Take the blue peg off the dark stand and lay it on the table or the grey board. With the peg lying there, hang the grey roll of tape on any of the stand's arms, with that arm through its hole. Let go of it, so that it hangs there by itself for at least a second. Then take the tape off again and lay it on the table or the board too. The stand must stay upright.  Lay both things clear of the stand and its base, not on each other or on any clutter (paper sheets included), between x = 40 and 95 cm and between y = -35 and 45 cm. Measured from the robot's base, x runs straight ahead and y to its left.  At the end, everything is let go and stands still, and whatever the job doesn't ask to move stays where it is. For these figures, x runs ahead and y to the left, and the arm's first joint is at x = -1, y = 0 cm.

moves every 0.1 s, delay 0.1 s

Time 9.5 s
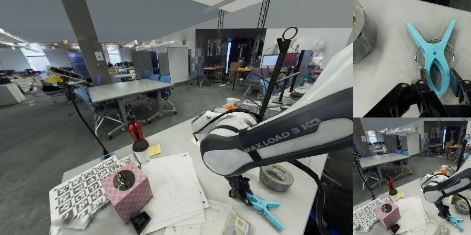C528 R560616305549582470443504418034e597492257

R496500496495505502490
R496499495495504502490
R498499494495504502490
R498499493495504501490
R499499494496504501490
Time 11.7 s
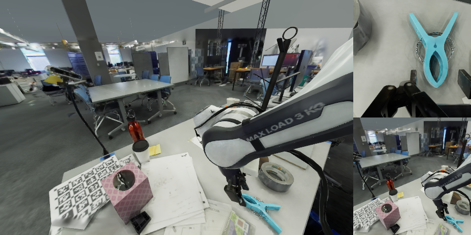C528 R556613307539587472442499418055e601486257

R567448502515482527500
R582459493511481523500
R593475482508480518500
R596497478500478503500
R584505488497475491500
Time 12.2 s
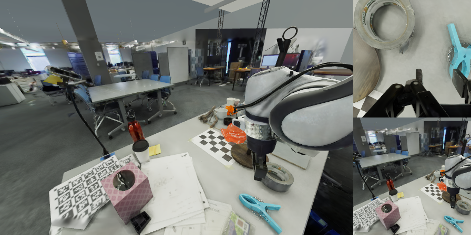C528 R572598316514599493458499409046e619458249

R552502494497480490500
R524499499498486494500
R509496499499491498500
R506495500499493499500
R505495500500494499500
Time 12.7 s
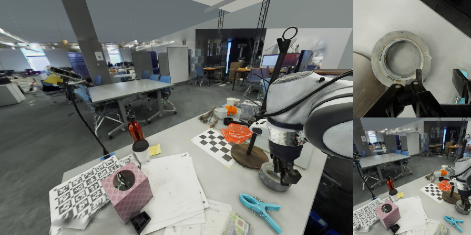C528 R588600313522597493471500404046e624454248

R505495500500495499500
R504495500500496499500
R503496499
R502496499
R502496499
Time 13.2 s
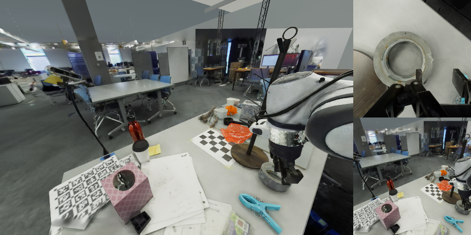C528 R589599314524597494476500403046e624454248

R502497499
R501498499
hold
hold
hold
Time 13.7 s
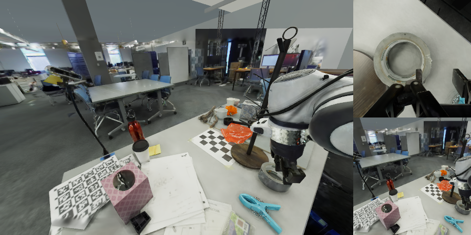C528 R589598313524597494476500403046e625454248

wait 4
R504514502
R508527504
R511538503
R510547504
R506545503
R502539502
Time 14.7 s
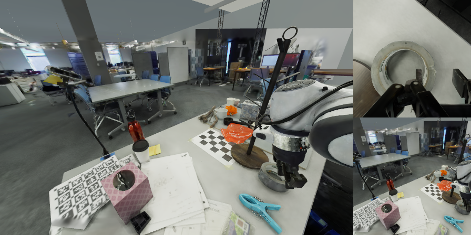C528 R593605313525597494475500403046e623456250

R498530502
R495522502
R494515503500500503487
R493511503500500503487
R493509503500500503490
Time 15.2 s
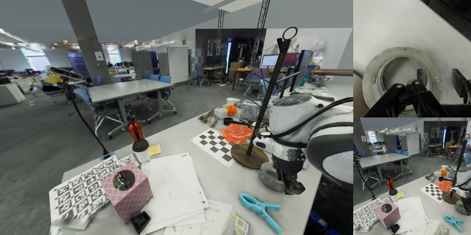C528 R596613313526596494476500403038e620460253

R493509503
R492508502500500502468
R492508502500500502468
R493508502500500502472
R495506502500501501481
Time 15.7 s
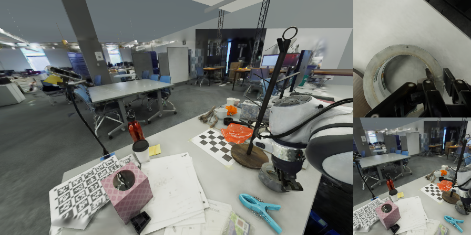C528 R594613313524597495477500403015e620460253

R497506501499501501485
R498506500499501500486
R498506500499500500486
R499506500
R499506500
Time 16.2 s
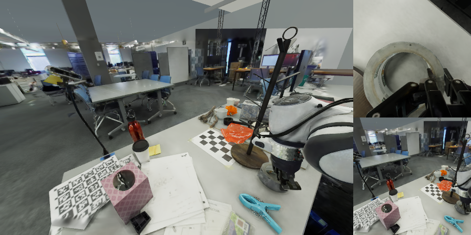C528 R594613314523597494476500403015e621460253

R499506500
R499506500
R499506500
R499506500
R499506500
R499506500
R499487500500500501490
R499469500501500503490
R504450502502500506490
R509431503504500509490
R522416505507501515490
R535408505510502519490
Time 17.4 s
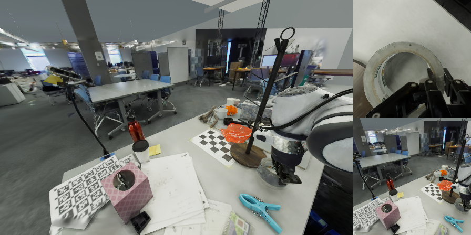C528 R593604318517599497476501403015e628454250

R547405503512502522490
R553406500513502524490
R552407497514502525490
R549409495514502525490
R543409495514501525490
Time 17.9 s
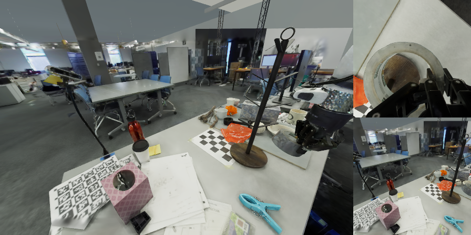C528 R610574327490599513471510405015e653441234

R537410496514501526490
R527410500511499528490
R520412502507496531490
R510412505503493533490
R500412508500491534490
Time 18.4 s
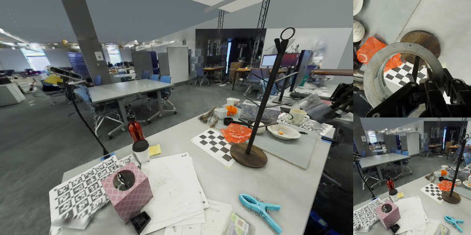C528 R624544334461588527465513407015e677438216

R493410514499490534490
R490409519499489534490
R489434512499491525490
R490460504498493516490
R489483495498494508490
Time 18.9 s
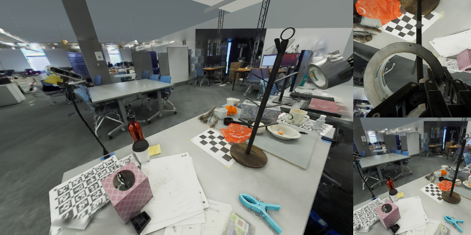C528 R625516343433570525469504405015e691442213

R488495491497495505490
R490497490498496504490
R492498491498496503490
R495497492498497503490
R497496494499498503490
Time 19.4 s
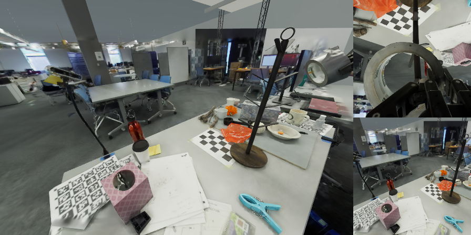C528 R623516342430569522472501404015e692442214

R499496496
R500496498
R500498499
hold
R500502500
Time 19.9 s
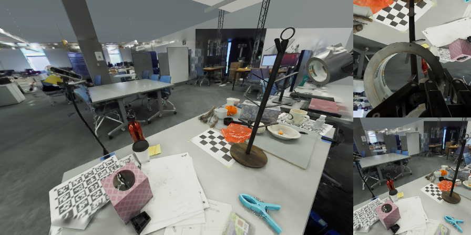C528 R622514340428566520473500404015e694443214

R500503500
R501503500
R501503500
R501503500
R501503500
R501503500
R491508506500499498490
R481513512500497498490
R470518515500497498490
R464519518
R462518519
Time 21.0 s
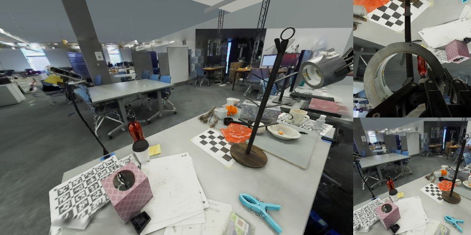C528 R615518340428567516477499403015e692442218

R463517519
R467515518
R471514517
R479512515
R486511514
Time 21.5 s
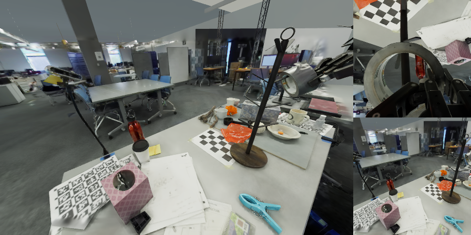C528 R602525342428568516478499403015e684440226

R495510513
R501510512
R502505511
R503504509
R502503508
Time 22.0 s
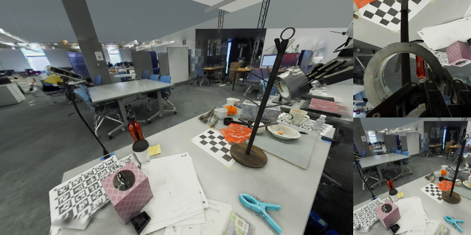C528 R601528344428567516478499403015e680440228

R502503508
R502503508501502499532
R502503508501502499532
R502503507501502499531
R500501505500501500521
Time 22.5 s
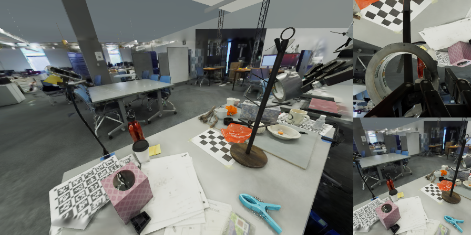C528 R602529345428568517477500403029e680440228

R508495500500501500512
R518489496
R528483493
R535479488
R526480485
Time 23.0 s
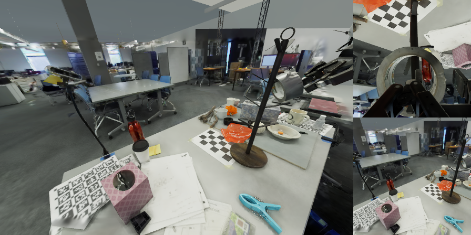C528 R608528347430569520475502403047e680440227

R515484483498498502500
R505490483498498502500
R500495483497498501500
R499498483497499500500
R500499484497499500500
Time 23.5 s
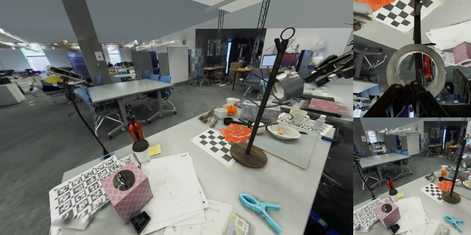C528 R611524347429567520475503403047e684440225

R501498487
R503497491
R503497495
R502498497
hold
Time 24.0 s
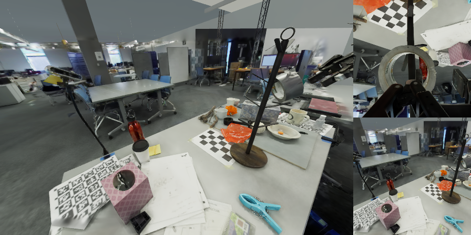C528 R612523343428567518476500403047e687441223

hold
R499502502
R499502503
R500502503
R500502503
R500502503
R500502503
R500502503
